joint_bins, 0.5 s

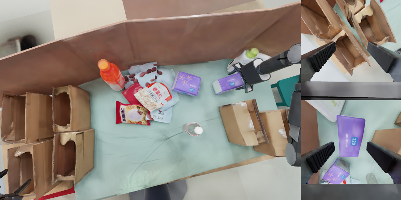R joints -48 60 91 -64 22 109 70, 588 -548 129, 1 0 -100, -99 -11 0, 75. L joints 31 59 96 104 -48 -139 -157, 455 411 303, 27 -3 -96, -69 -71 -16, 75. Camera 526 -94 868, 11 -4 -99, -27 -96 0

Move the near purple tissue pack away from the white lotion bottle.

128 127 128 130 128 126 131 255 128 128 128 128 128 128 128 255
